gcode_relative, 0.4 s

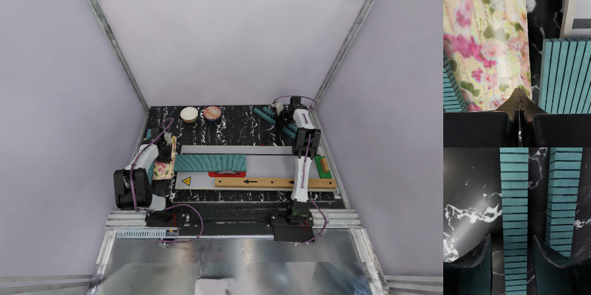R 584 -324 20, 45 36 -82, 71 -69 9, 47. L 270 329 80, 38 1 -93, 2 -100 0, 0. Camera -219 7 979, 54 3 -84, 3 -100 -2

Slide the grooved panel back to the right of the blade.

T1 G91 G1 X0.6 Y0.1 Z-0.4 A0.0 B0.0 C0.0 S47.5
T2 G91 G1 X-0.2 Y0.2 Z-0.1 A0.0 B-0.2 C0.0 S0.2
